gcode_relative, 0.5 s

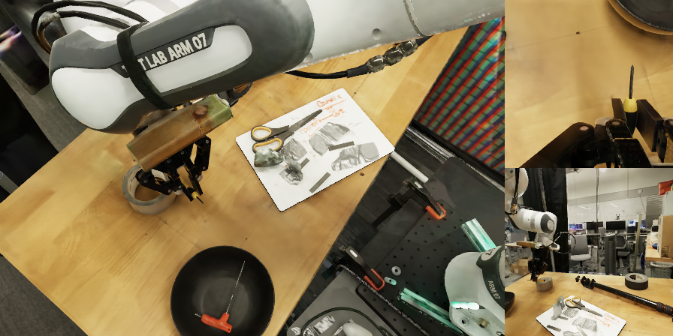R 466 334 111, -44 2 -90, 1 100 2, 12. Camera 220 401 656, 35 -29 -89, -64 -77 0

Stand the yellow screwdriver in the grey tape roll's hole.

G91 G1 X50.1 Y45.6 Z8.9 A2.4 B14.9 C-30.7 S0.5
